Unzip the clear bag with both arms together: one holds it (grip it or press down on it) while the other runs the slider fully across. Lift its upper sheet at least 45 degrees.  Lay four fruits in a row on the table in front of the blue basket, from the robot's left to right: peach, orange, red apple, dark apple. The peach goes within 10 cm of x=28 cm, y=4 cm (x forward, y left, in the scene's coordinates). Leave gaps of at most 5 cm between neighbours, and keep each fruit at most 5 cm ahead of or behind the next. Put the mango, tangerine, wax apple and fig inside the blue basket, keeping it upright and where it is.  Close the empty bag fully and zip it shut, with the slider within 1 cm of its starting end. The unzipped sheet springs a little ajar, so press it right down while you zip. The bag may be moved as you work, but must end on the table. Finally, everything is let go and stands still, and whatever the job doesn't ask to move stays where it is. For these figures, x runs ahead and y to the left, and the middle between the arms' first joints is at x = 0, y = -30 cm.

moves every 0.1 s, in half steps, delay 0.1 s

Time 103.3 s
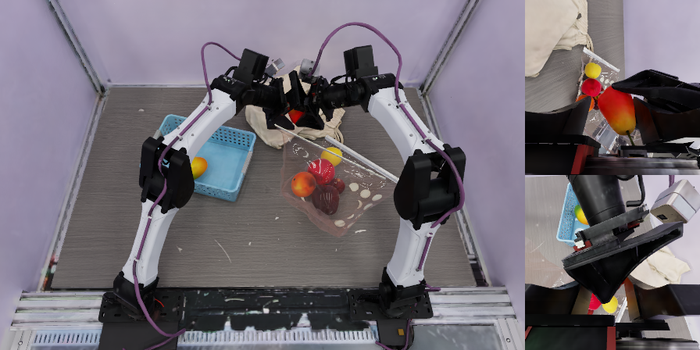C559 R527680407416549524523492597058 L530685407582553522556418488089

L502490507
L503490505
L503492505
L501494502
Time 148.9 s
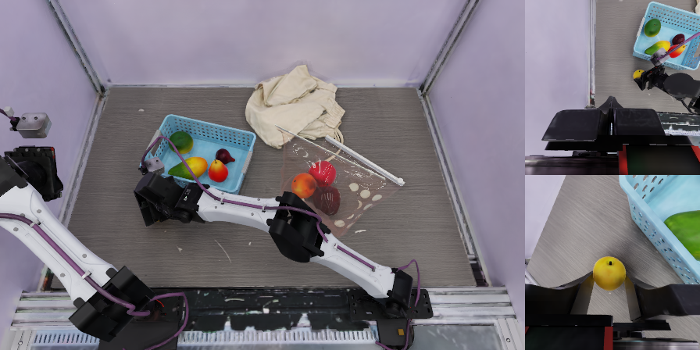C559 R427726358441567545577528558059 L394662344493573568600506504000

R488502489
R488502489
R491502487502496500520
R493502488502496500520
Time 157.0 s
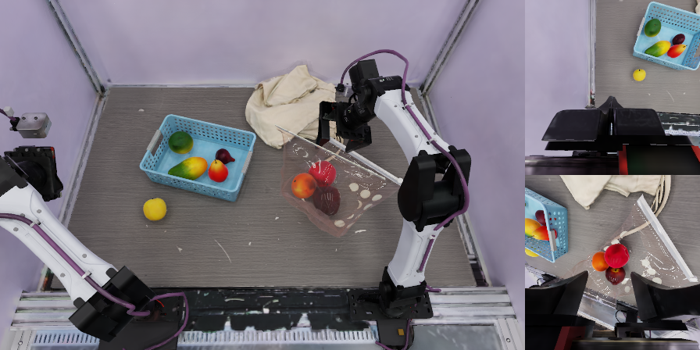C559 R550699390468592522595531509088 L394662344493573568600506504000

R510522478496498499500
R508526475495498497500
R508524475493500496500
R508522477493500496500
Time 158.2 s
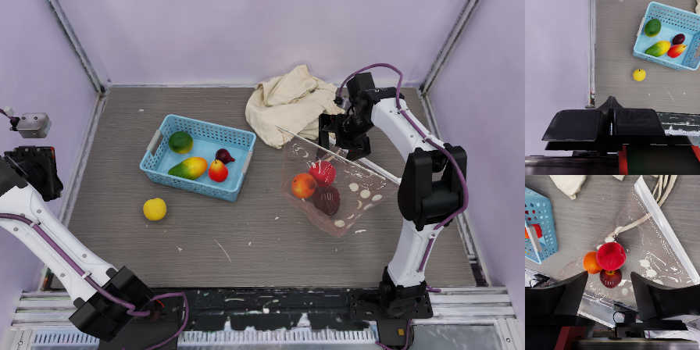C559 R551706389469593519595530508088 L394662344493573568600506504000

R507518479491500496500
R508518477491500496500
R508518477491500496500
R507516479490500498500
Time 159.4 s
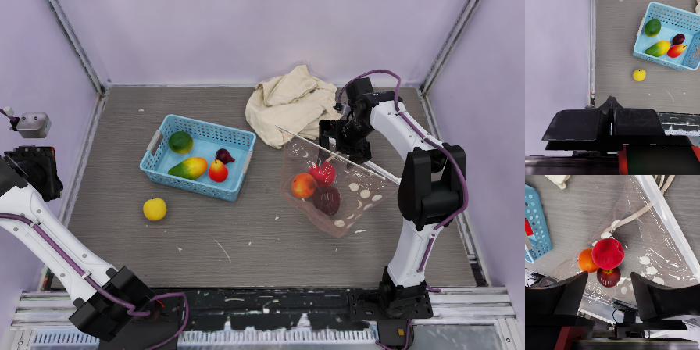C559 R552709386471594515596528507088 L394662344493573568600506504000

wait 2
R498500501497514503500
R496502499493528504500
R493504496490540508500
R490502498489550510500
R490498506491554512500
R490490516497556514500
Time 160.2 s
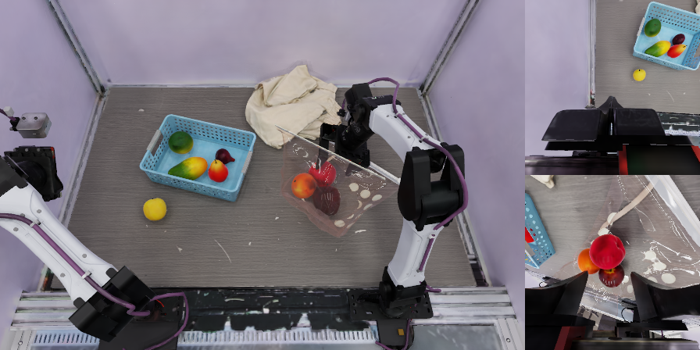C559 R551713382472595511595530488088 L394662344493573568600506504000

R487496526503544511500
R485506529508530508500
R480514530511518507500
R478520530509512504500
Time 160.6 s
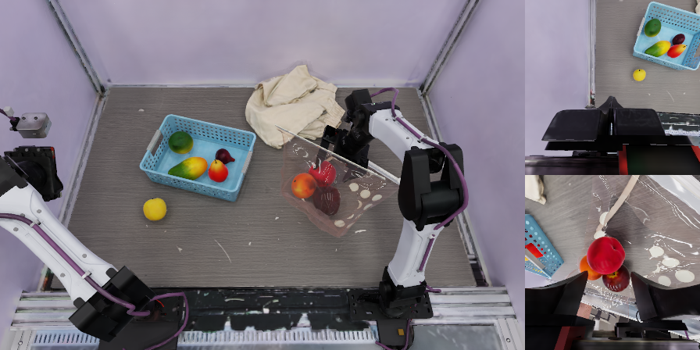C559 R550716383471595513591531473088 L394662344493573568600506504000

R481520526507510504500
R480524522505508503500
R482530516503506503500
R483530512
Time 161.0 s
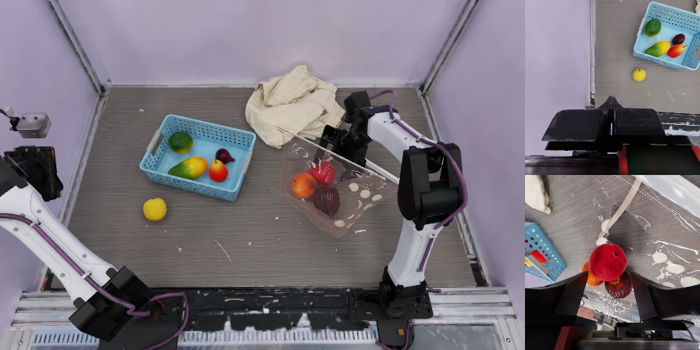C559 R549719385471594516590533471088 L394662344493573568600506504000

R485522513
R485518513502504500500
R485520511
R485522509
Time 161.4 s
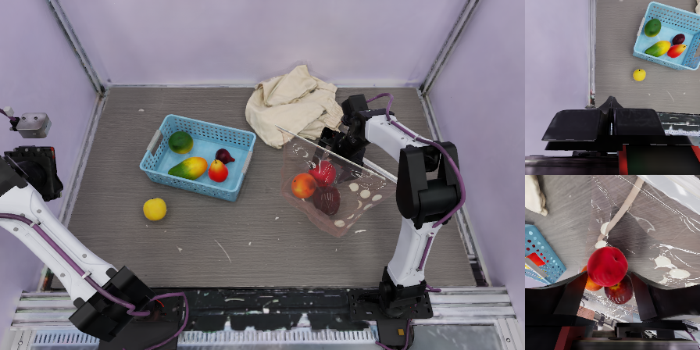C559 R548721385471594516590533470088 L394662344493573568600506504000

R486522507500502502500
R488520507
R488514507
R490512508
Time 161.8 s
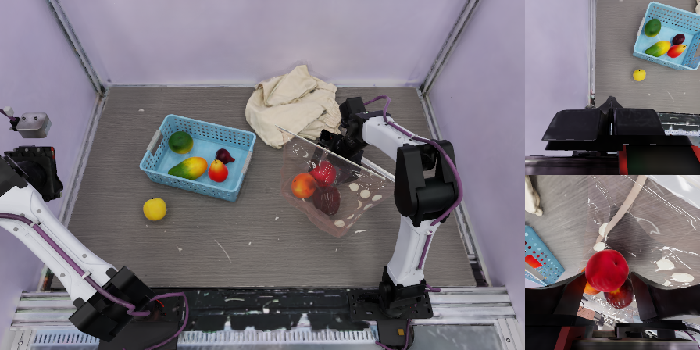C559 R547723385471594515590533470088 L394662344493573568600506504000

R490508508
R490506508
R490506508
R490506508
R490506506
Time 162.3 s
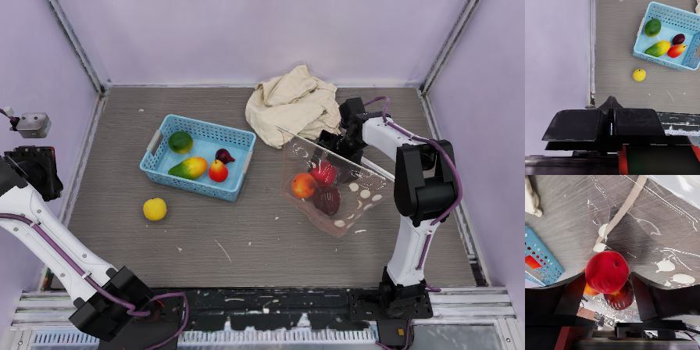C559 R547724385470594515590533470088 L394662344493573568600506504000

R495504505
R497500505
hold
hold
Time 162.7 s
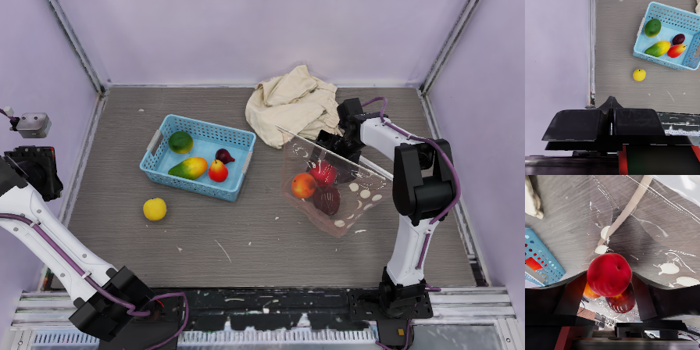C559 R546724386470594516589533469088 L394662344493573568600506504000

hold
hold
R500500500498500500470
R500500500498500500470
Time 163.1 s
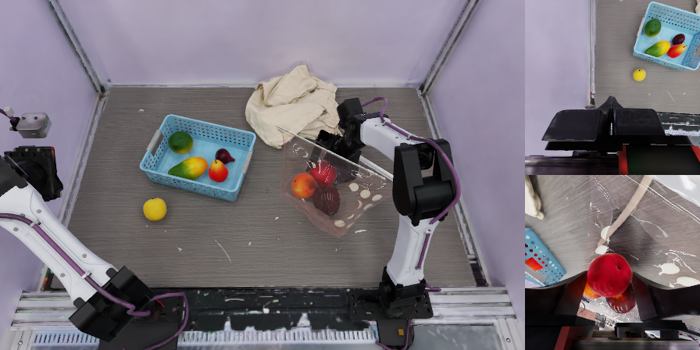C559 R546725386470594516589533469084 L394662344493573568600506504000

R500498500498500500479
R500496500500500500481
R500496500500500500481
R500498500500500500481
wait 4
R504474499
R507450496
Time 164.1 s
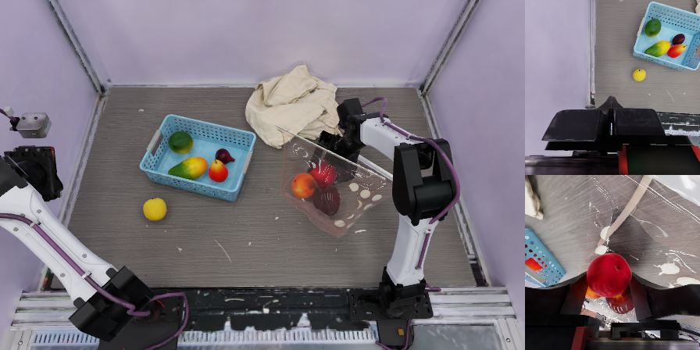C559 R546725386470594515589533469078 L394662344493573568600506504000

R511406497508500500490
R515368499520500503490
R514332503530502503490
R513356507528502503490
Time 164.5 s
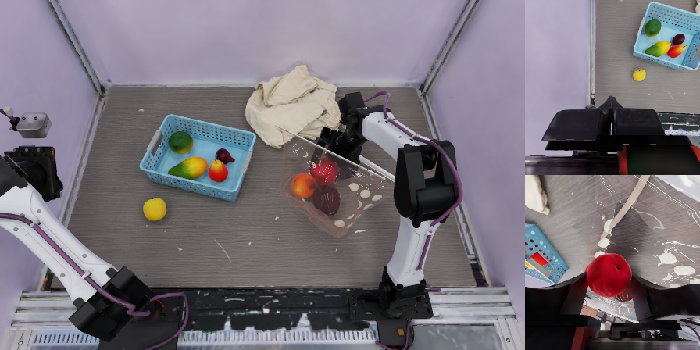C559 R546714385470594517589534469078 L394662344493573568600506504000

R508352510530500503490
R503362505526502504490
R500352502526502504490
R491330502532504504490
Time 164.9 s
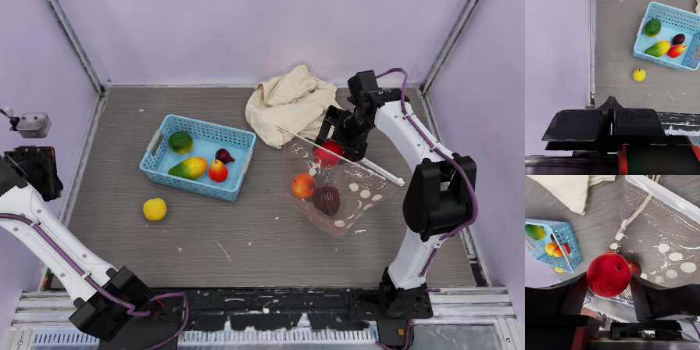C559 R546695388468591528588539473078 L394662344493573568600506504000

R484316498536504505490
R472318489538504505490
R467326482535504507490
R463336474533506506490
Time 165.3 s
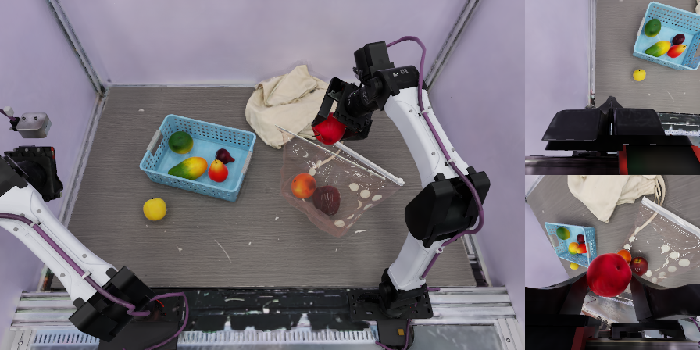C559 R541670389466584543587545481078 L394662344493573568600506504000

R460338470533508506490
R450346461534510504490
R443356455534514504490
R431382446530516503490
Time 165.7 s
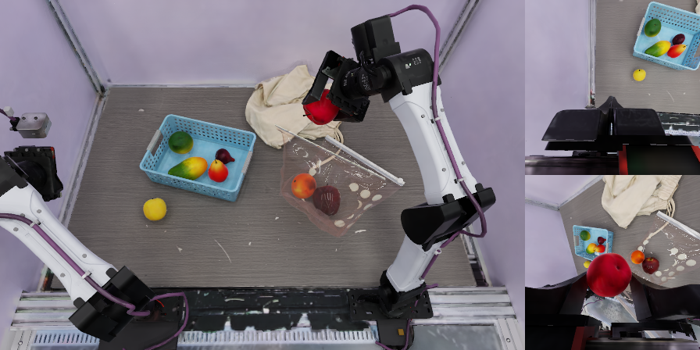C559 R531645383463573558585551490078 L394662344493573568600506504000

R423408444527520500490
R430452452519522499490
R437480462514524495490
R448496469512526495490
